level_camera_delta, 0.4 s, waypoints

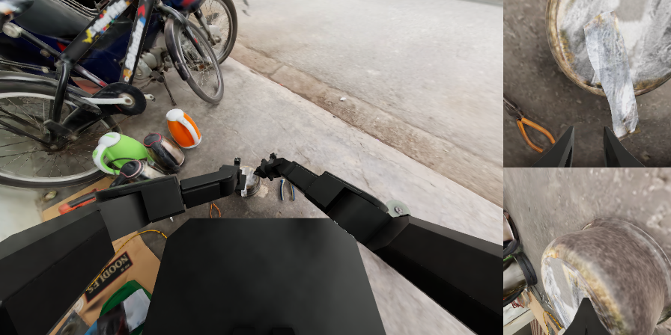R 13 658 340, -70 69 19, 63 72 -30, 0. L -80 620 245, 0 100 9, 99 1 -15, 24. Base. Camera 752, -1 87 49, 100 1 0

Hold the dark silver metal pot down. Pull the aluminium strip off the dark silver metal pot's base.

R500500500 L534501491501476498537
